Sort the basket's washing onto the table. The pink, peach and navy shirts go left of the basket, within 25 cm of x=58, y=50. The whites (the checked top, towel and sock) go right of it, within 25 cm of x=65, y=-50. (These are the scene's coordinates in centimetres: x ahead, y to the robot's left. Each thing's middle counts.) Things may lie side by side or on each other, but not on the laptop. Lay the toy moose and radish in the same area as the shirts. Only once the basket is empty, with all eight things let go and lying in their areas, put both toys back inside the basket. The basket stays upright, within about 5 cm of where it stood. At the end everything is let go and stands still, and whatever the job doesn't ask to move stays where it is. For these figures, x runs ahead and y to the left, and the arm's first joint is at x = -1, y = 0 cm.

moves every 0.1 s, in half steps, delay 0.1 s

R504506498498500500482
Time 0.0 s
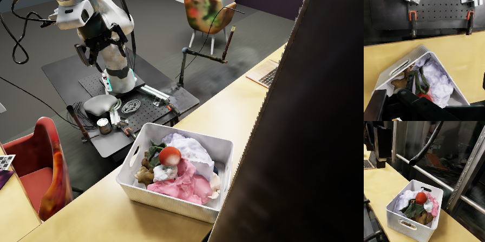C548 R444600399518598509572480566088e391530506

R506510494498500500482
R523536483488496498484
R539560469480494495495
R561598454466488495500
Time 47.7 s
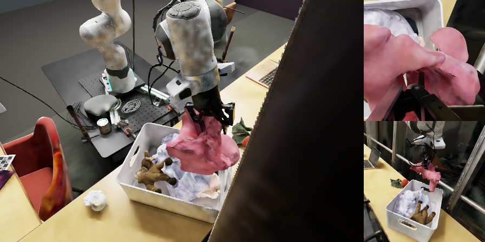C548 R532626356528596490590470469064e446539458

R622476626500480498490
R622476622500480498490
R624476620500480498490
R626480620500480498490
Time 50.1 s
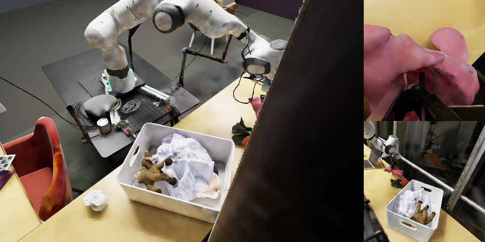C548 R615689436528596502596472508064e490588470

R526620493502502492490
R526582493502502490490
R528552491502504490490
R526524491502504490490
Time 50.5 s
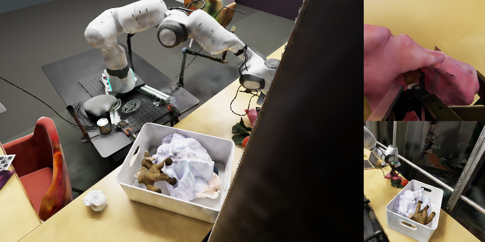C548 R616706436528596502596472509063e492600469

R524506493504504490490
R520498493504502490490
R518496493504502492490
R514496492504502492490
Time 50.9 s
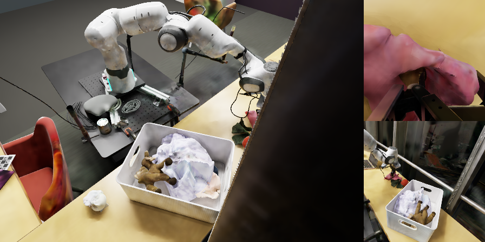C548 R617707436529596501595471509063e492604469

R514498494504502492490
R512500494504502494490
R510500494502502494490
R508502496
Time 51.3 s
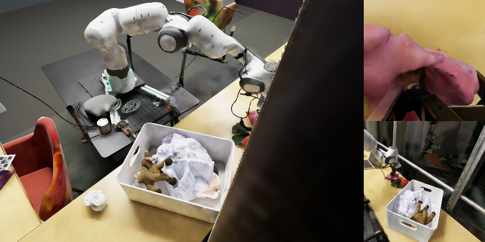C548 R618706435531595502595469507063e492604468

R506502498
R504500502
hold
hold
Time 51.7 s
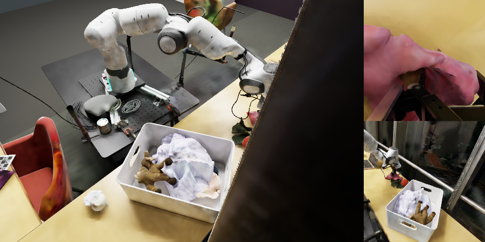C548 R619706435532595502594468507063e492605468

hold
hold
R498500502500500500524
R498498502500500500524
R498496502500500500524
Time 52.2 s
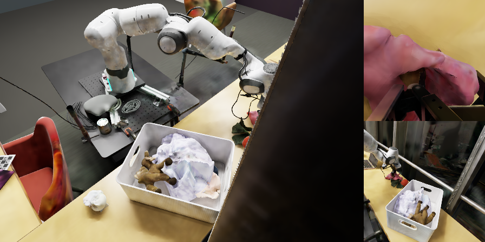C548 R619706435532595502594468507070e492605468

R496496502500498500517
R496490502500498502507
R496484502
R494456504
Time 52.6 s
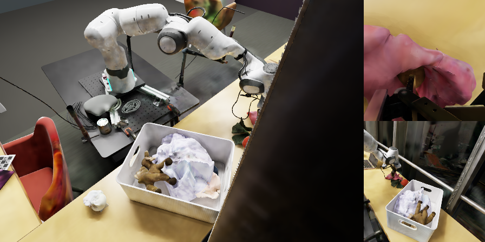C548 R619706435533594502594467507087e492605468

R494428504
R492386504
R484354506
R462352501502498508500
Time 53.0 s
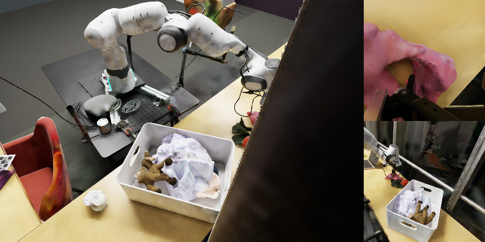C548 R622697434536593502593464507087e491601468

R442360494502496510500
R405390475498488514500
R373418458495482518500
R338438437493472520500
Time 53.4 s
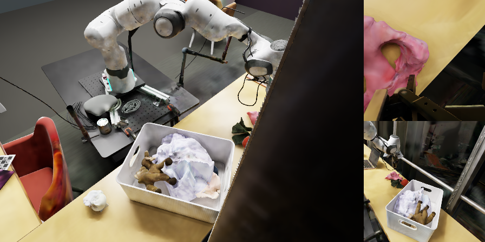C548 R620677431536593501593464511087e488584467

R312444424491464522500
R298444422489458522500
R292440426489454522500
R292436434489450522500
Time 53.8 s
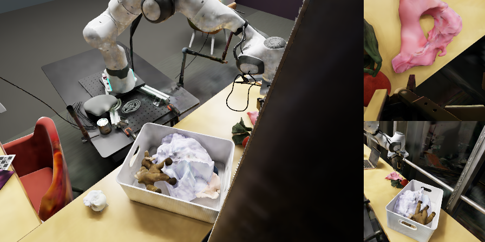C548 R600670415530595501591471530087e479568463

R292436440489448522500
R292438442489448522500
R294440442489448520500
R294446442489448520500
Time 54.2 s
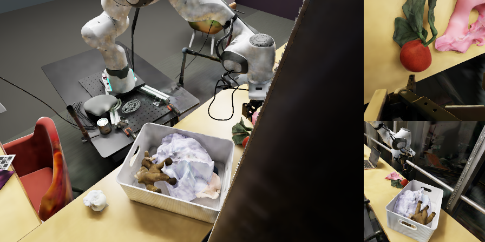C548 R576662400524597501583480552087e468555459

R296452442491446520500
R296464440491446522500
R300472438493446522500
R302480438493446522500
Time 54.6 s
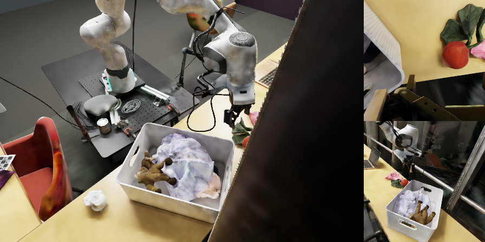C548 R552657387517599500568488572087e457546456

R304484436493446520500
R304486434495446520500
R304486434495446520500
R306486434497446520500
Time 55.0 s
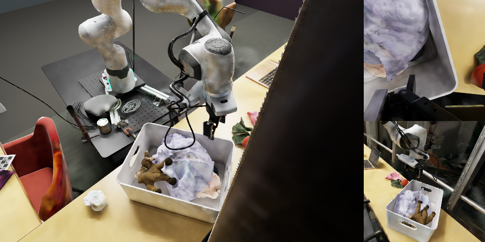C548 R528657372510599500548495588087e448542453

R308484434497448520500
R314484436499456518500
R320484438500462516500
R341486451500474512500
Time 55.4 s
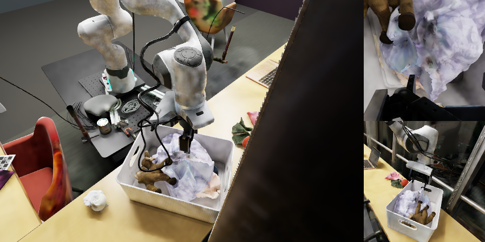C548 R506656360505600499529499596087e443541451

R363486464502482510500
R400486487502488510500
R430486504502492508500
R455486517502494508500
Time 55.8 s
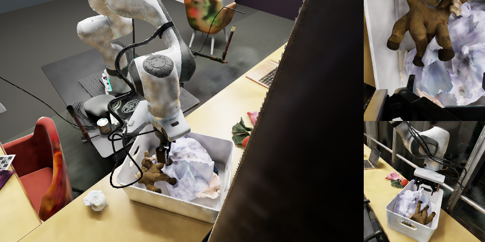C548 R489656349503600499521501598087e439541448

R467488523504496508500
R469488525504498508500
R469488525504498506500
R471486523502498506500
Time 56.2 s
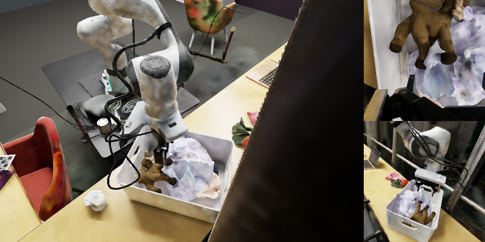C548 R489656349503600499521500598087e438540448

R471486523502498506500
R473488521502498506500
R479490517
R486496510
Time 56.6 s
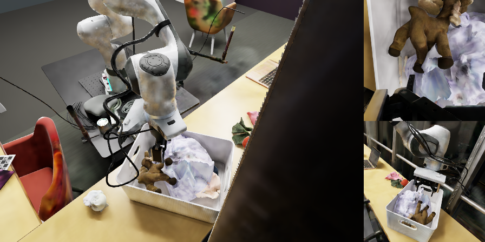C548 R486654352500600500519500598087e437539449

R494500504
hold
R502504498
R504504496
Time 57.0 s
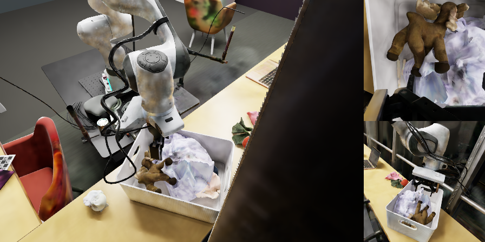C548 R484654353500600500519500598087e436538450

R504502494
R504502494
R504502494
R504502494
R504502494
R504502494
R504502494
R504502494
R504502494
R504502494
R504502496
R504504496
R502504498
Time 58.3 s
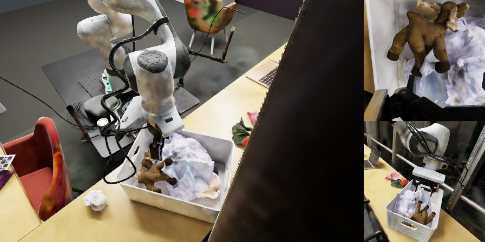C548 R485654352500600500520500598087e436539450

hold
hold
hold
hold
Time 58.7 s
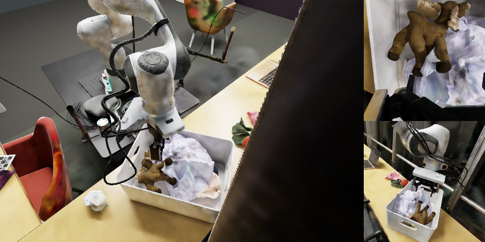C548 R485654352500600500520500598087e437539450

hold
R500504502500500500471
R500508502500500500471
R500532502500500500474
R500554502500500500485
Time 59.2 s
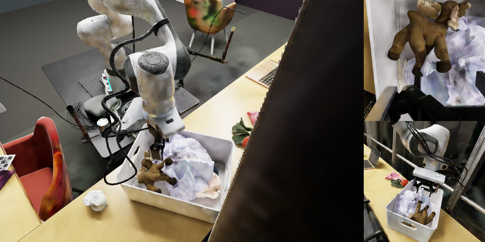C548 R485655352500600500520500598063e437540449

R498582504500500500495
R498600508
R496602510
R496596510
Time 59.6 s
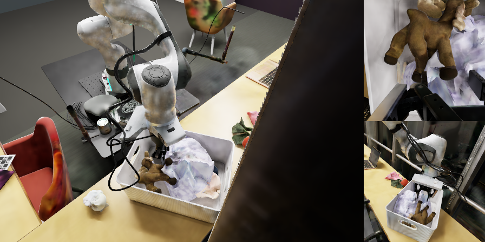C548 R485667352499600499519501598058e440543446

R498578510
R498562508
R500546508
R500536508
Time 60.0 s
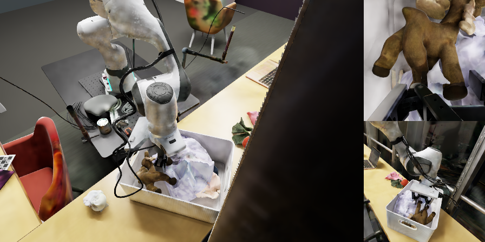C548 R485678352497600499519501598058e443547442

R500524508502502494500
R498516508502502494500
R498508508502502494500
R498504508502502494500
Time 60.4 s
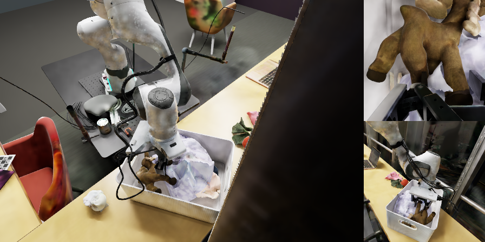C548 R485682352497600499519502598058e444548440

R498502508502502494500
R498502510502502494500
R498502508
R496500508
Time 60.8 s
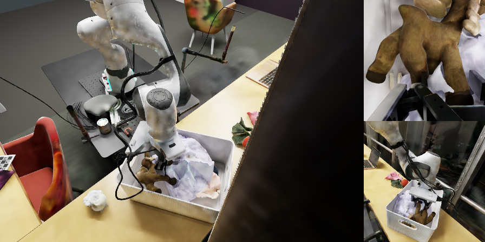C548 R485682352499600499520501598058e443549440

R496498508
R498496508
R498496506
R498494506
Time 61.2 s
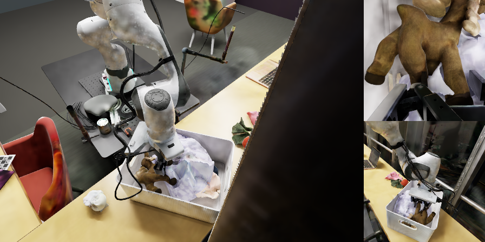C548 R485682353500600500520500598058e443548440

R498494504
R500496502
R500496500
hold
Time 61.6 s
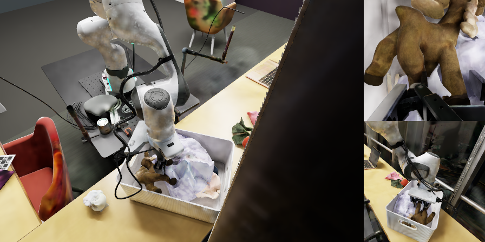C548 R485682353500600500520500598058e443548440

hold
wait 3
R500500498500500500460
R500500498500500500460
R500500498500500500460
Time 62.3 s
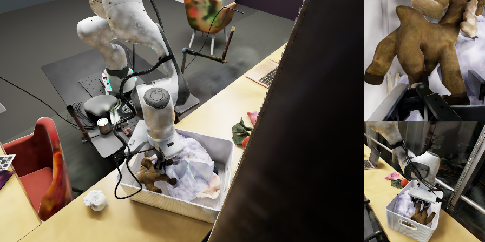C548 R485682353500600500520500598045e443548441

R500502500502500502460
R500504500502500502466
R500504500502500502469
R500504500502500502469
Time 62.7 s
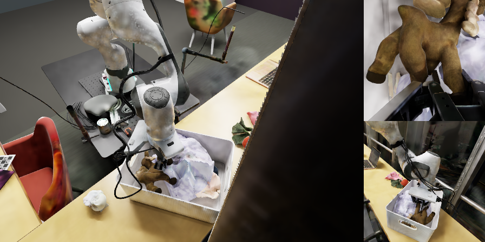C548 R485681353500600499520501598031e443548441

R500504500502500502469
R500504500
R500504500
R500504500
R502504498
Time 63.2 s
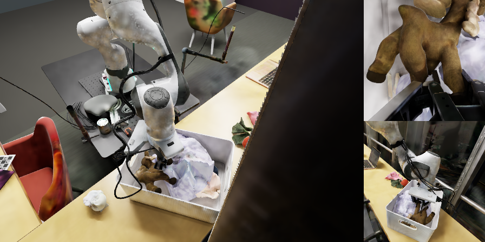C548 R485681353500600500520500598031e443548441

R502500498
R502498496
R500472496
R500446496
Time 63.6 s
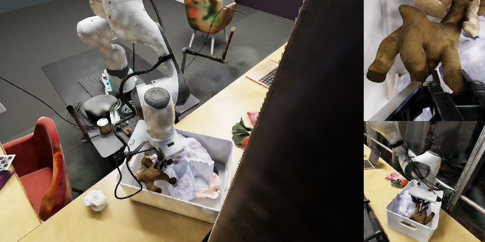C548 R485681353500600501519499598031e442547441

R500400496
R498358498
R496322500
R492304504
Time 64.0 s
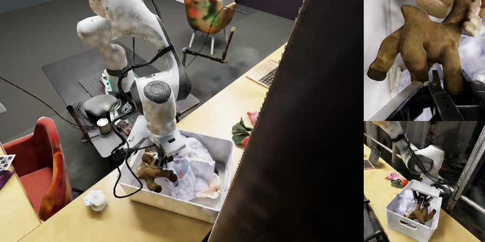C548 R486668352500600502519498598030e440544445

R490316506
R488334508494502502490
R488382506494504502490
R490422504496504504490
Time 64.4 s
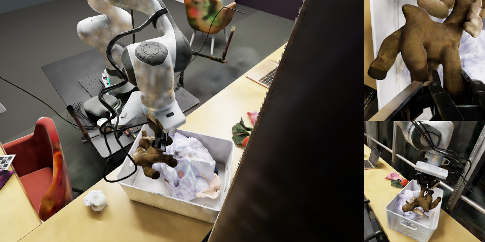C548 R486643353502600502518498598030e435537452

R490460502496504504490
R492482498496504506490
R492490498496504504490
R492490496496504504490
